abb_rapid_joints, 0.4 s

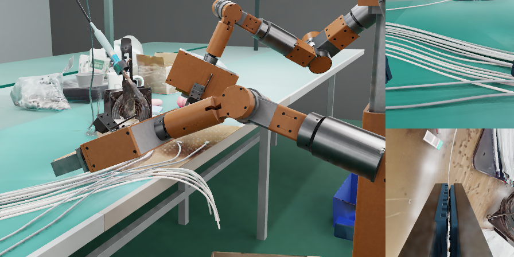R joints 140 -86 -131 -82 28 94 -71, 514 -85 48, 37 17 -91, 84 36 41, 1. L joints -65 -88 102 -129 22 39 -18, 462 404 90, 92 2 -39, 2 -100 -2, 88. Camera -42 1061 338, 41 -88 -24, -91 -42 0
T_ROB_R: MoveAbsJ [139.6,-86.0,-130.6,-81.9,27.7,94.0,-70.6], vmax, fine, tool0;
T_ROB_R: g_MoveTo 1.0;
T_ROB_L: MoveAbsJ [-65.0,-88.0,101.9,-128.5,21.8,38.7,-18.3], vmax, fine, tool0;
T_ROB_L: g_MoveTo 88.0;

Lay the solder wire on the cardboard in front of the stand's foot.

T_ROB_R: MoveAbsJ [139.4,-89.8,-132.8,-76.2,24.6,87.7,-69.6], vmax, fine, tool0;
T_ROB_R: g_MoveTo 0.0;
